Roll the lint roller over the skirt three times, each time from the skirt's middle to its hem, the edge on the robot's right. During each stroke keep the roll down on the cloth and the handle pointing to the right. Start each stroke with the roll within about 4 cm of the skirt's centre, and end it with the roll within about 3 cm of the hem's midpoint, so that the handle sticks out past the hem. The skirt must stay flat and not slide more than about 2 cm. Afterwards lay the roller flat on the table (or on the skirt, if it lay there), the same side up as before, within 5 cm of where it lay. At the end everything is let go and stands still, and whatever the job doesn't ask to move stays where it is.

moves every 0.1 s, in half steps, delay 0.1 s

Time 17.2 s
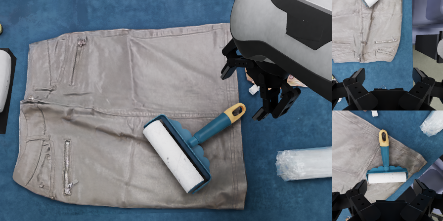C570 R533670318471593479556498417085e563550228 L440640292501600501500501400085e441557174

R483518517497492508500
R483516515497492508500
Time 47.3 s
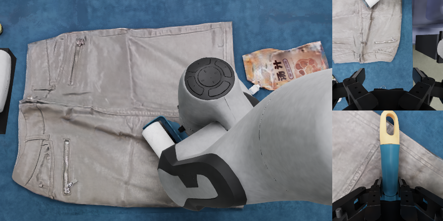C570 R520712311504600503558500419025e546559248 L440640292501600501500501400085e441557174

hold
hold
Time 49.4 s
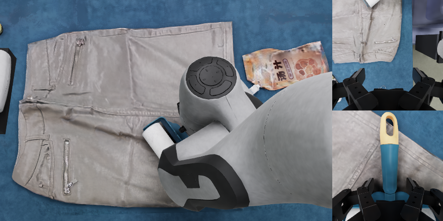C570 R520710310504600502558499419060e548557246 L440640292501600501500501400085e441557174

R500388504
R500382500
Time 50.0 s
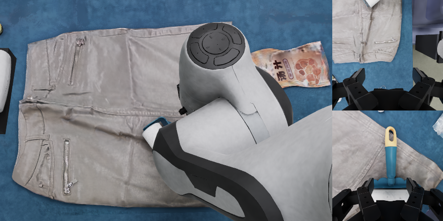C570 R520688311504600503559500419060e557551230 L440640292501600501500501400085e441557174

R502474496
R504492496
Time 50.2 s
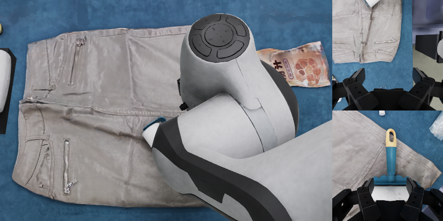C570 R519685311504600503559500419060e558550227 L440640292501600501500501400085e441557174

R504498496
R504498496
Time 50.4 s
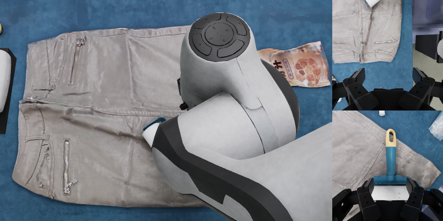C570 R520685311504600503559500419060e558550227 L440640292501600501500501400085e441557174

R502496498
R502496498
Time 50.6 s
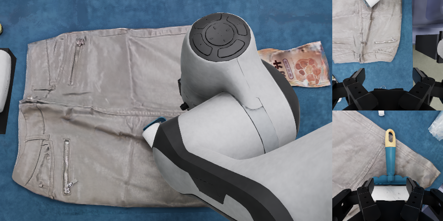C570 R520685311504600503558500419060e558550227 L440640292501600501500501400085e441557174

R500496498
R500496498
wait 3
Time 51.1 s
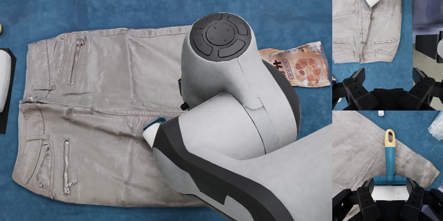C570 R520685311504600503558500419060e559550227 L440640292501600501500501400085e441557174

hold
hold
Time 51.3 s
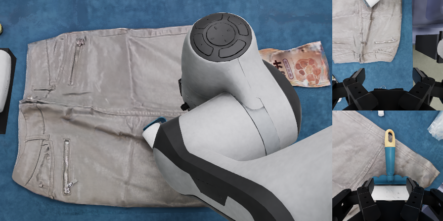C570 R520684311504600503558500419060e559550226 L440640292501600501500501400085e441557174

hold
hold
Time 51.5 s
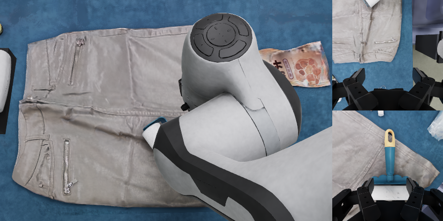C570 R520684311504600503558500419060e559550226 L440640292501600501500501400085e441557174

hold
hold
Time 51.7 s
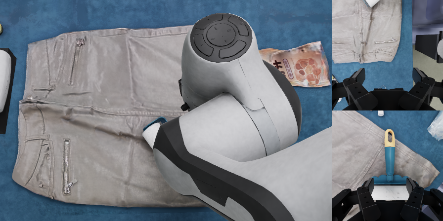C570 R520684311504600503558500419060e559550226 L440640292501600501500501400085e441557174

hold
hold
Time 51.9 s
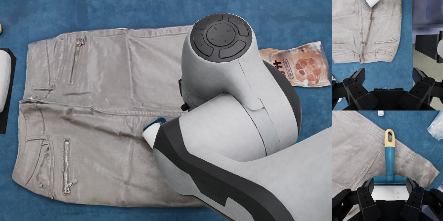C570 R520684311504600503558500419060e559550226 L440640292501600501500501400085e441557174

hold
hold
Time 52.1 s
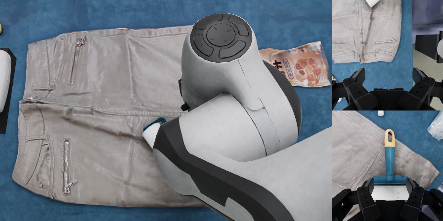C570 R520684311504600503558500419060e559550226 L440640292501600501500501400085e441557174

hold
hold
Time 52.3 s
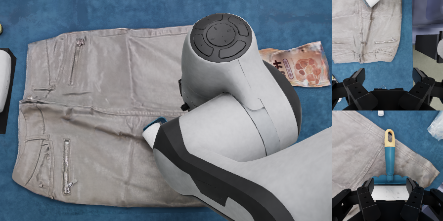C570 R520684311504600503558500419060e559550226 L440640292501600501500501400085e441557174

hold
hold
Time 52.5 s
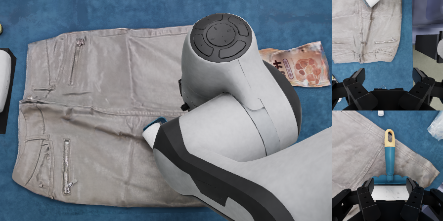C570 R520684311504600503558500419060e559550226 L440640292501600501500501400085e441557174

done
